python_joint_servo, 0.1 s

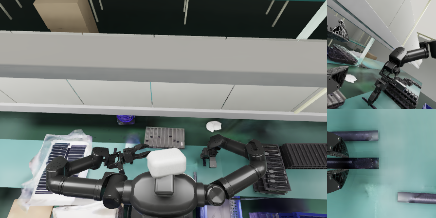R joints 79 -118 -42 -103 43 -34 36, 317 -323 41, -2 4 -100, 0 100 4, 21. L joints 27 95 -17 -124 -17 -35 31, 283 108 320, 34 -94 0, -47 -17 -87, 45. Camera -83 7 1436, 52 1 -85, 3 -100 1
right.servo_j([1.376, -2.054, -0.735, -1.803, 0.749, -0.599, 0.628])
right.gripper.move(0.021)
left.servo_j([0.475, 1.661, -0.292, -2.170, -0.294, -0.620, 0.537])
left.gripper.move(0.045)

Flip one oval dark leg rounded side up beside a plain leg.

right.servo_j([1.353, -2.039, -0.704, -1.815, 0.780, -0.577, 0.646])
right.gripper.move(0.007)
